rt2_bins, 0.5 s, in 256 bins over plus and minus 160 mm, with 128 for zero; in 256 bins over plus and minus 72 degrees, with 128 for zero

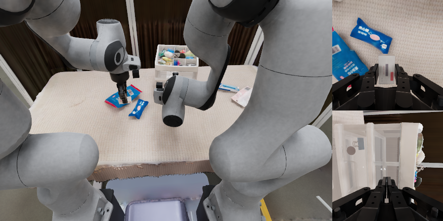R 535 -93 162, 99 -11 -13, 13 -1 99, 1. L 418 145 147, 1 1 -100, -99 -12 -1, 28. Camera -208 -22 695, 70 -2 -72, -4 -100 0

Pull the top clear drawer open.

0 128 128 128 128 128 128 255 156 95 158 128 128 68 255
